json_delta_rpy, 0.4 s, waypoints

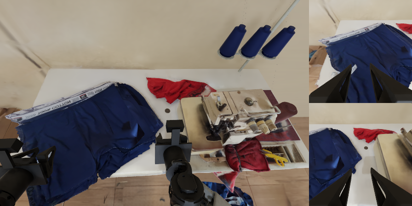R 732 -175 116, 79 0 -61, 1 -100 0, 48. L 700 203 124, 80 0 -60, 1 -100 0, 47. Base. Camera 588 -92 573, 51 -9 -85, -6 -100 6

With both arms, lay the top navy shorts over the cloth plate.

{"right": {"position": {"x": 0.0, "y": -0.4, "z": 0.0}, "grip": 0.52}, "base": {"forward": 17.4, "left": -4.4, "turn_left": 2.1}}
